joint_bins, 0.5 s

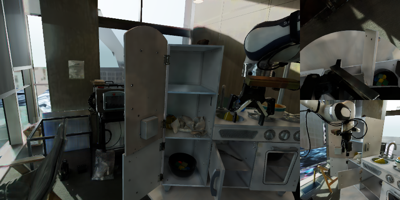R joints -12 -28 1 -134 2 104 23, 393 -64 81, -2 5 -100, 58 82 3, 89. Camera 37 502 293, 88 -41 -23, -42 -91 3

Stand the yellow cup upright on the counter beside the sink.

120 153 115 151 133 130 127 255
